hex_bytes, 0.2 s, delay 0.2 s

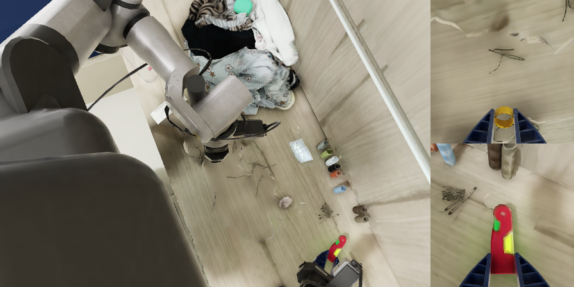R 278 874 -73, 45 71 54, 77 0 -64, 22. L -1 863 209, 0 100 1, 16 1 -99, 18. Camera 909, 0 97 24, 100 0 0

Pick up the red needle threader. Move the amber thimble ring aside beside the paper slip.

90C5B88F99227F26D7FFF77164B7FE7EC80A8C0FFF
